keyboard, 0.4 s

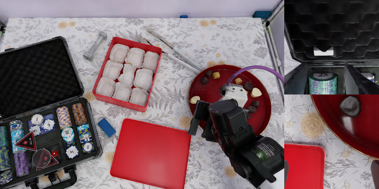R 203 630 137, 2 79 61, 98 10 -15, 88. L -470 640 165, -18 79 59, 95 -2 32, 38. Camera 755, 1 94 34, 100 -1 0

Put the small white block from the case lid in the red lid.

-
